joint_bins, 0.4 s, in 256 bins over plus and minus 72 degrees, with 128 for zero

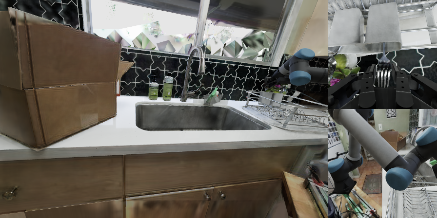R joints -206 -60 102 -178 -79 168, 752 -165 434, 72 -14 -68, 17 99 -2, 30. Camera -173 650 511, 94 -7 -33, -4 -99 10

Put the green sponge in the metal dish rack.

132 116 140 128 127 135 125
